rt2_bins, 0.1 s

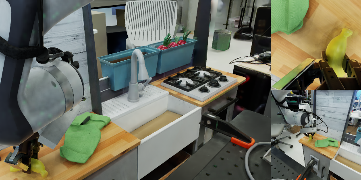R 670 155 26, 20 2 -98, -57 81 -10, 26. Camera 150 290 459, 65 -62 -43, -69 -72 0

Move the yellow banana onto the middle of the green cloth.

0 128 128 131 128 128 128 255
